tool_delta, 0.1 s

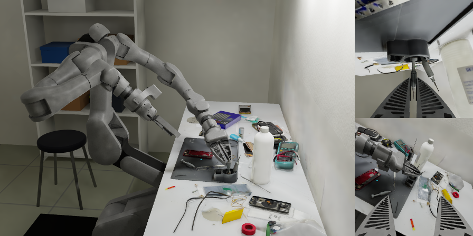R -14 619 1507, 74 67 -7, 22 -33 -92, 119. L 206 737 1494, 26 33 -91, 96 -16 22, 13. Camera 824, 0 34 94, 100 0 0

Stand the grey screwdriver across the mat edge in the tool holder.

L507496502501500500495
